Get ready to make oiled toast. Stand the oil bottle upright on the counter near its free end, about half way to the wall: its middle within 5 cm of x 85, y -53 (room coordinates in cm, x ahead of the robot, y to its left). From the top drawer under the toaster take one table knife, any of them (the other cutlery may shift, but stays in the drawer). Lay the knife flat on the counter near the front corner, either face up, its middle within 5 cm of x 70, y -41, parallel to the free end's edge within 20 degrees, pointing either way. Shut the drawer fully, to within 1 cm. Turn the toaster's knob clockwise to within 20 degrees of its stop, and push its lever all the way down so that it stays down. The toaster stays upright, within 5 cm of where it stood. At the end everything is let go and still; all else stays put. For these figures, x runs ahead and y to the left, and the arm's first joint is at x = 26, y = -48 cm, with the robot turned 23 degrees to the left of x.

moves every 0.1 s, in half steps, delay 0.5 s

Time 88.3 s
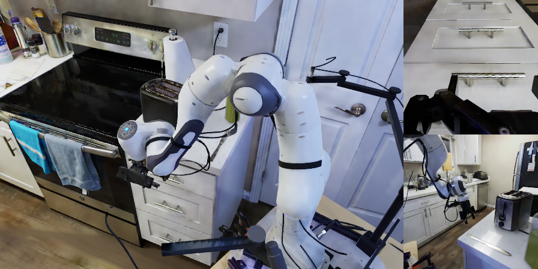C538 R454729464515594532408502539088e534592420

hold
hold
hold
hold
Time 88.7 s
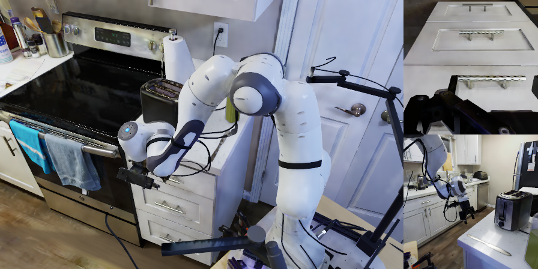C538 R454729464514594531408501539088e534592420

hold
hold
hold
hold
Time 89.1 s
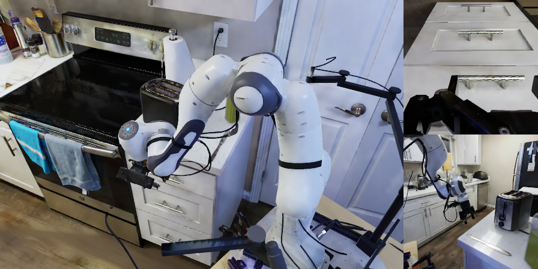C538 R454729464514594531408501539088e534592420

hold
hold
hold
hold
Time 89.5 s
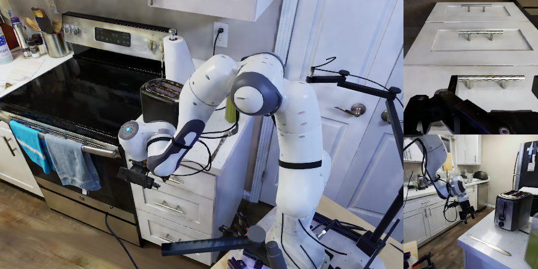C538 R454728464514594531408501539088e534592420

hold
hold
hold
